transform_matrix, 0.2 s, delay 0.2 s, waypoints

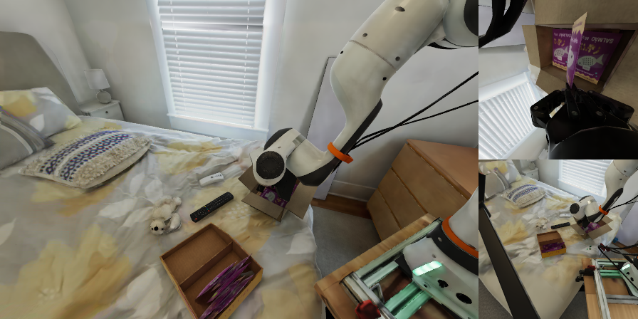R 501 255 133, 57 -41 -71, -40 61 -68, 10. Camera 26 615 624, 74 -36 -56, -42 -91 4
matrix: -0.713 -0.403 0.574 0.501 -0.677 0.610 -0.412 0.255 -0.184 -0.682 -0.708 0.133; gripper: 0.010

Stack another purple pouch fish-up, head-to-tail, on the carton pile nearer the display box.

matrix: -0.716 -0.395 0.576 0.509 -0.673 0.612 -0.416 0.259 -0.189 -0.685 -0.704 0.097; gripper: 0.000
